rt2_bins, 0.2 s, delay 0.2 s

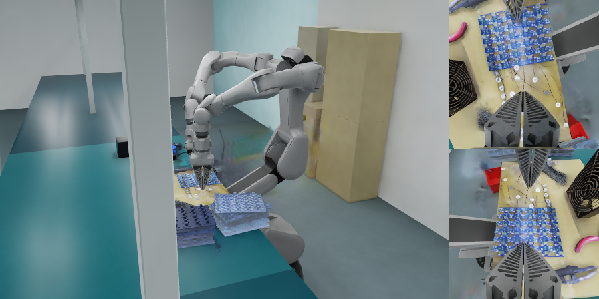R 460 -82 19, 4 42 -91, 100 -9 0, 0. L 497 124 37, 1 0 -100, -96 26 0, 1. Camera 961 1687 809, -32 -88 -34, -94 34 0

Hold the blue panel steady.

0 128 128 128 128 128 128 255 127 126 126 128 127 127 253
